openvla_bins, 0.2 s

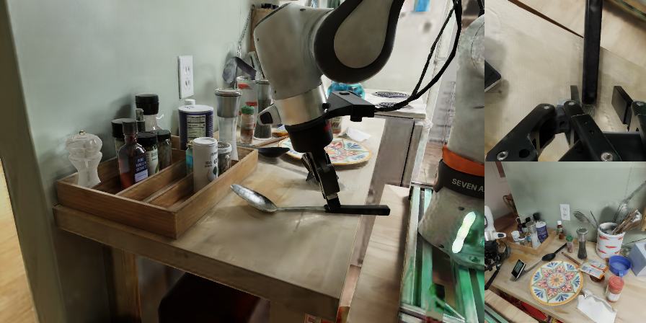R 168 69 632, 36 88 33, 1 35 -94, 40. Camera 312, 3 -94 -35

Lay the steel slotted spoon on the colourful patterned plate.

130 132 129 128 128 128 114
